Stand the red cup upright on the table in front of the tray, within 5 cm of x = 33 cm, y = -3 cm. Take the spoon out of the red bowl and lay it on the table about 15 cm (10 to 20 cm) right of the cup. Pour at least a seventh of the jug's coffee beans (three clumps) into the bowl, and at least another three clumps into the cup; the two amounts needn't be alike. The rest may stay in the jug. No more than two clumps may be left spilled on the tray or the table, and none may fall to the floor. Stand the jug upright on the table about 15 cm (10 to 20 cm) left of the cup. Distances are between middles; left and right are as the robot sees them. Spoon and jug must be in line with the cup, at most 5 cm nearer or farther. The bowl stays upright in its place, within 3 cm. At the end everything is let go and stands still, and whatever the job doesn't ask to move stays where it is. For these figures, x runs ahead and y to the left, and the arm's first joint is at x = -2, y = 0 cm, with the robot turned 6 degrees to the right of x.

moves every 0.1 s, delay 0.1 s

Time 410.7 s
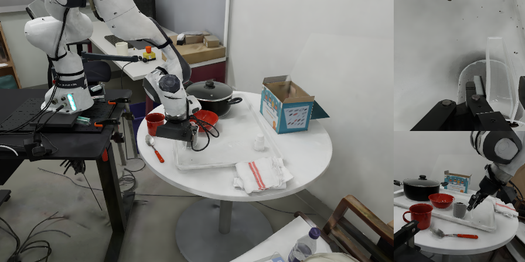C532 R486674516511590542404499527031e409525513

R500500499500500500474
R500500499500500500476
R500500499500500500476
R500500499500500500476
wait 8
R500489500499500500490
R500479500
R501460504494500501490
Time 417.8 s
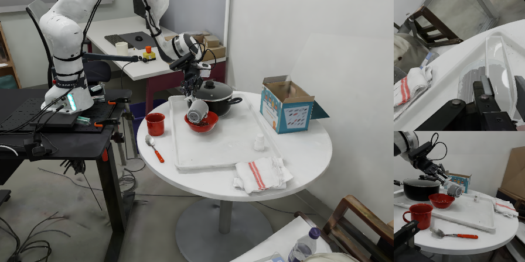C532 R492646556497534406423559523024e419530598

R506504502499505523490
R505502498504506525490
R505502496508507526490
R504503496509507526490
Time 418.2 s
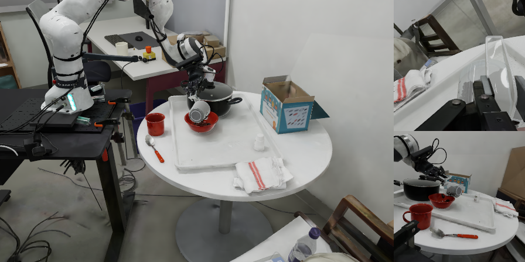C532 R496646557492528404414547520024e423538601

R503504497510507527490
R502505498510507527490
R501507500510507527490
R502507500510506527490
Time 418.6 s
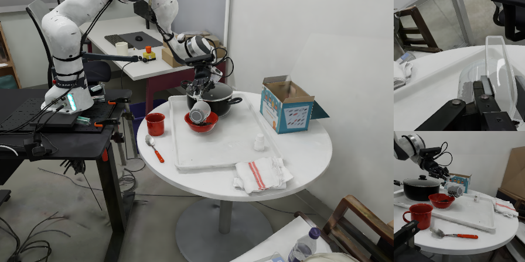C532 R500645555483531407407525526024e427541597

R502508501510506527490
R503508501510506527490
R503508501511506527490
R504508501511507527490
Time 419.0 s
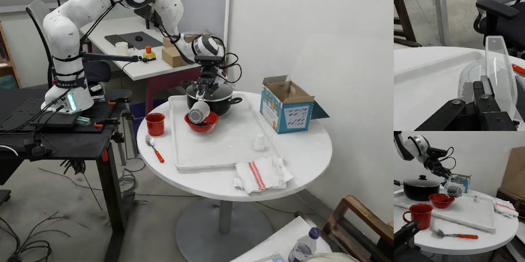C532 R502644554473532409404503529024e431547594

R504508501512507526490
R505508501512507526490
R499508497516505516490
R494508493520504506490
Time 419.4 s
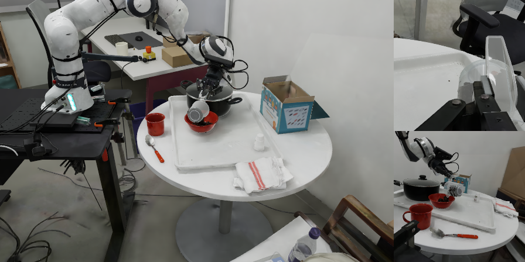C532 R505644553463531412407480532024e435553591

R487505490523504496490
R482501488526503490490
R474495488527503486490
R467491489527504484490
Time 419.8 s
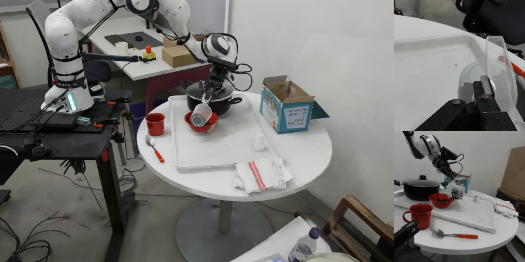C532 R508647548465545418407480529024e435547585

R460490494527504483490
R456490497527504482490
R447490511528501485490
R440490523528498487490
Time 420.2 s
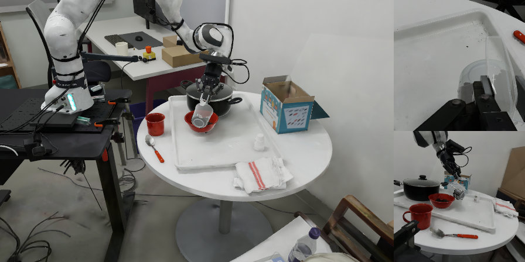C532 R505644543474567431404491527024e427527576

R445491526522498491490
R444490532521496493490
R445491535521494495490
R449492535520494495490
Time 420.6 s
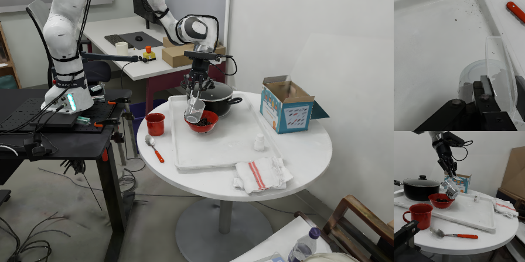C532 R495642548484581444403496523024e415512569

R450491532520493496490
R455490528518493496490
R460490524517494497490
R465490520514495498490
